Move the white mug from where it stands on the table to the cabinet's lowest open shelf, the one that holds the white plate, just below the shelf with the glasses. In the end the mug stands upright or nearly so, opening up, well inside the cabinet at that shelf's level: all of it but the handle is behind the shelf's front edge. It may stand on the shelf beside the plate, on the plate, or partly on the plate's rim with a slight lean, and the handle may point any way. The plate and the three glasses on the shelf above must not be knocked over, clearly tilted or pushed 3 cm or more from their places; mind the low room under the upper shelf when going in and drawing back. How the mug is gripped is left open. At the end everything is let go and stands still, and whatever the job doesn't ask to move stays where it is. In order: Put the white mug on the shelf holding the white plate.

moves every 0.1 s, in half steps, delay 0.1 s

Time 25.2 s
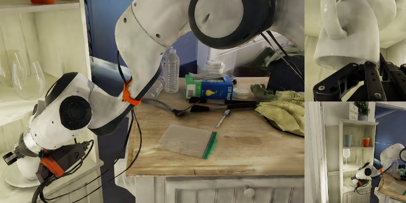C524 R400616415434560545449509414012e530515371

hold
hold
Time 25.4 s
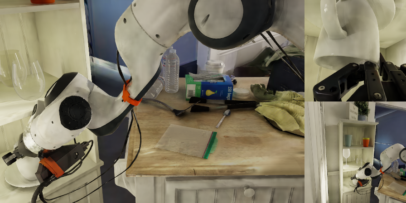C524 R400616414434560545449509414012e530515371

hold
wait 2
R503498499499500502540
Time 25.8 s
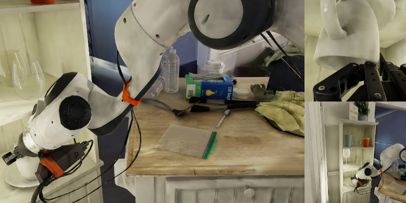C524 R400616414434560545449509414012e530515371

R503498499499500502540
R503500499500500500539
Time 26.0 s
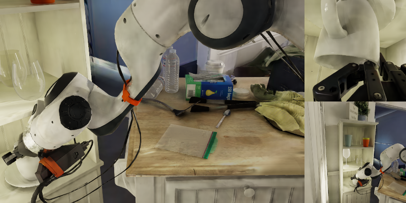C524 R399615415434560545449508414023e530515371

R506504497498500499530
R507508495498500499521
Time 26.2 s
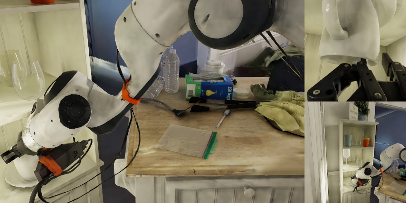C524 R399614415434559545449508414036e530515371

R509508496498500499511
R508508497
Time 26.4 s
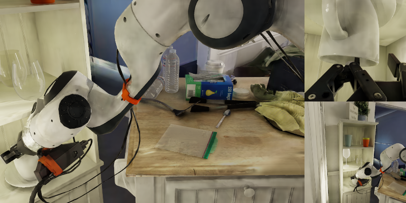C524 R399615415433559545449508414053e530515371

R508508497
R505506498
